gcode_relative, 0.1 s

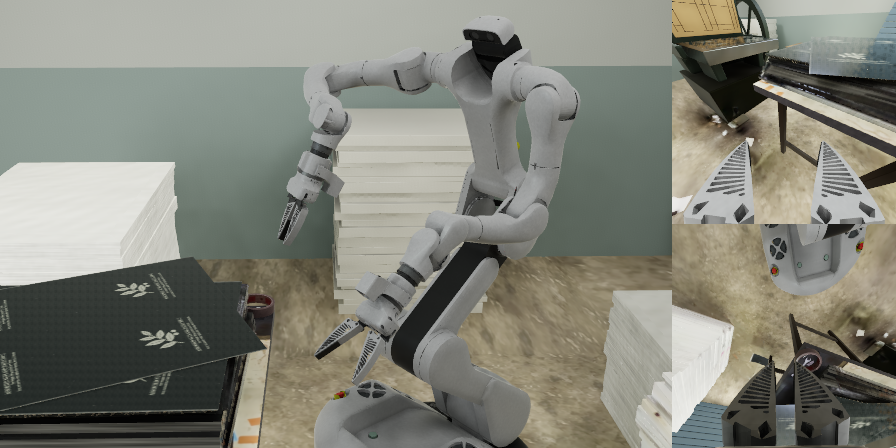R 343 -233 154, 41 -9 -91, 23 97 0, 33. L 522 223 37, 78 -1 -63, -1 -100 1, 119. Base. Camera 1393 1338 880, -58 -74 -34, -79 61 0

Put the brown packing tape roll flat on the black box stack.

T1 G91 G1 X0.0 Y0.0 Z0.0 A0.0 B0.0 C0.0 S34.0
M100 (base) 4.6 -1.4 0.5
